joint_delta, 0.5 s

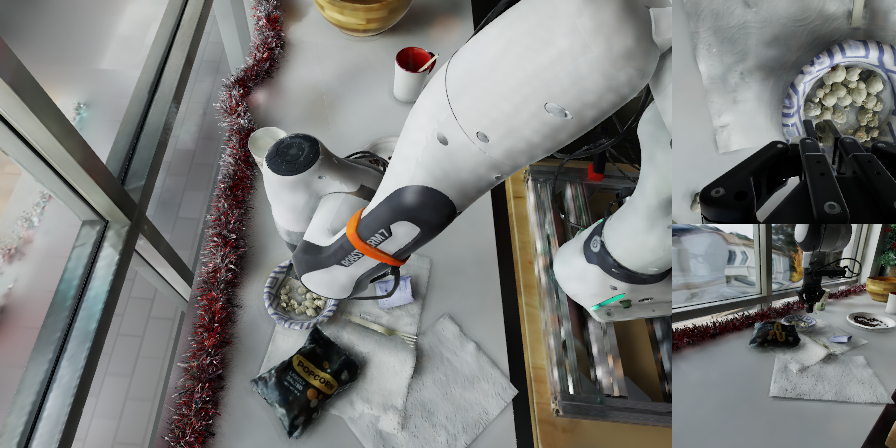R joints 28 28 -23 -129 26 153 3, 523 24 79, -3 1 -100, 32 95 0, 13. Camera 451 331 851, 4 -46 -89, -100 -9 0

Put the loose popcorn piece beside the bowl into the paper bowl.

R504549531534516529525499
